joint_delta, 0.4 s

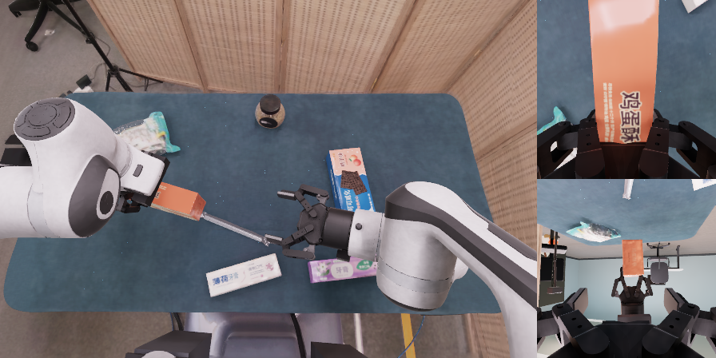R joints 35 -19 -27 -160 91 123 -7, 383 -13 260, 20 93 -31, -98 21 -1, 85. L joints 3 -15 1 -148 1 135 62, 430 279 211, 4 1 -100, -97 23 -3, 43. Camera 245 -7 838, 35 2 -94, 7 -100 0

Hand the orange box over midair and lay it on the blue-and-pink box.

R555843485583787171285500 L448572440585488466431499
